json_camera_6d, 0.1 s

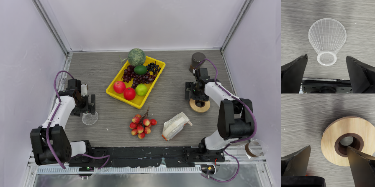R 314 34 1010, 5 16 99, 100 6 -6, 74. L -306 107 957, -1 25 97, 99 -10 3, 74. Camera 952, -3 -50 -86
{"right": {"position": [0.314, 0.034, 1.010], "rotation": [0.071, -0.985, 0.156, 0.996, 0.061, -0.064], "gripper": 0.074}, "left": {"position": [-0.306, 0.107, 0.957], "rotation": [-0.108, -0.963, 0.245, 0.994, -0.103, 0.034], "gripper": 0.074}}

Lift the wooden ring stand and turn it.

{"right": {"position": [0.316, 0.058, 1.036], "rotation": [0.070, -0.980, 0.188, 0.996, 0.058, -0.067], "gripper": 0.074}, "left": {"position": [-0.305, 0.107, 0.956], "rotation": [-0.108, -0.963, 0.246, 0.994, -0.103, 0.034], "gripper": 0.075}}
